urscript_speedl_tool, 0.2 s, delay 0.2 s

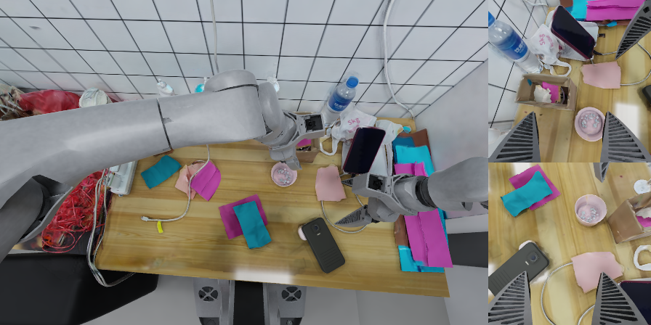R 267 666 116, -29 95 9, 28 0 96, 114. L 128 603 264, 37 91 20, 11 18 -98, 109. Base. Camera 788, -3 94 34, 100 3 0

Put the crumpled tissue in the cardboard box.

speedl(in_tool([0.000, 0.000, 0.000, 0.00, 0.00, 0.00]), a=5) # right
rq_move(10) # right
speedl(in_tool([-0.009, 0.008, 0.006, -0.01, -0.01, -0.02]), a=5) # left
rq_move(12) # left
set_base([0.000, 0.000, 0.00])
